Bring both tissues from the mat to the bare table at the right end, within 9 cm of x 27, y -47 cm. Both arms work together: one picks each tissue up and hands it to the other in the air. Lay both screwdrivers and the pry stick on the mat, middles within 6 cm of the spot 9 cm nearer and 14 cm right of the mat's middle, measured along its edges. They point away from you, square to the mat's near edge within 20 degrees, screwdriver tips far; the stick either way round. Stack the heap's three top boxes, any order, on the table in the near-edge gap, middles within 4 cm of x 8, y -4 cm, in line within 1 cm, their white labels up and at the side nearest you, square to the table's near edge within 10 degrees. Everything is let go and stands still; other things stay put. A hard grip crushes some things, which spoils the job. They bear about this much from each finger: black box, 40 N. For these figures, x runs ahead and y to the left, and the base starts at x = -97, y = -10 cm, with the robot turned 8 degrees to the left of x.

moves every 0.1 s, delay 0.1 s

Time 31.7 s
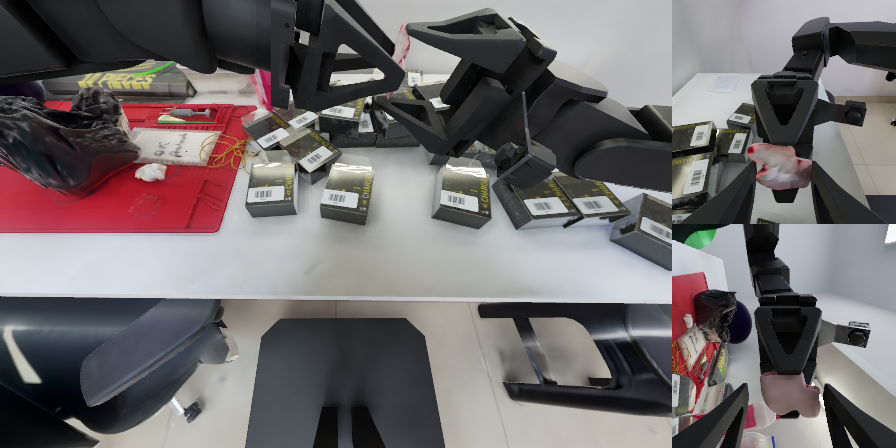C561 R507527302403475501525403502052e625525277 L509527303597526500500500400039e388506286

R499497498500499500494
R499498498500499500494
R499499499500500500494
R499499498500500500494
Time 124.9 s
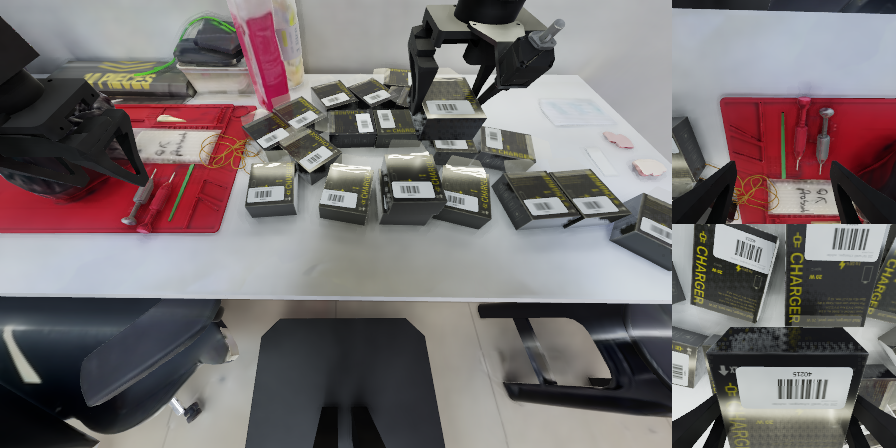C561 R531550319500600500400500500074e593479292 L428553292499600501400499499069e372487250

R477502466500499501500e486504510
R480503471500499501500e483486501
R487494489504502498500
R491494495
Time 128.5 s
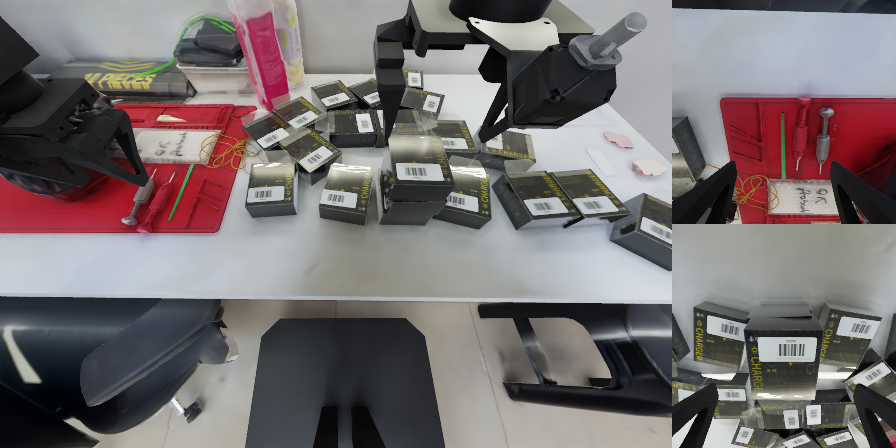C561 R522542297501600500400501503099e579455279 L428553292499600501400499499069e372487250

hold
hold
hold
hold
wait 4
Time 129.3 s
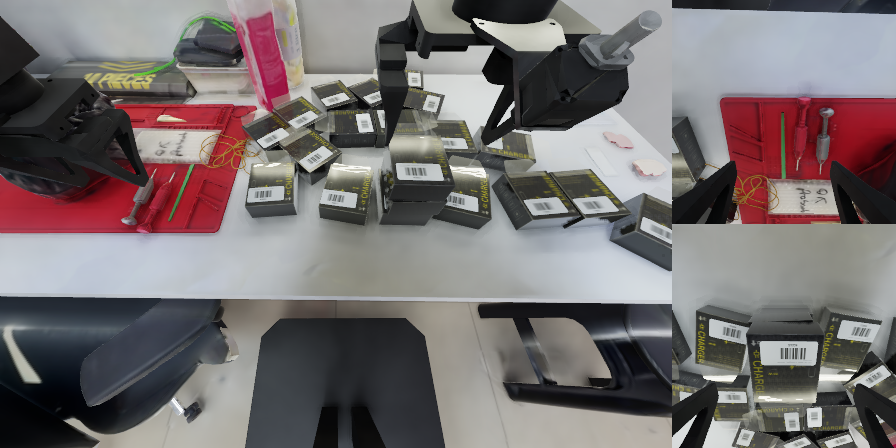C561 R522542297501600500400501503099e579455279 L428553292499600501400499499069e372487250

hold
hold
hold
hold
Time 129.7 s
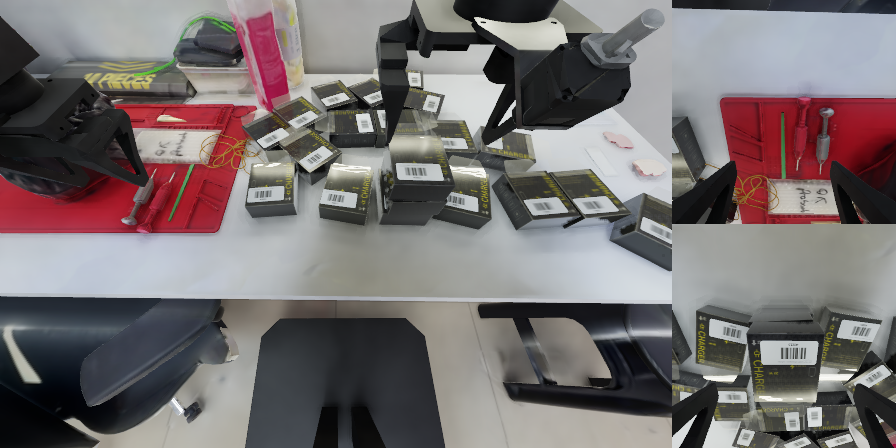C561 R522542297500600500400500504099e580455279 L428553292499600501400499499069e372487250

done
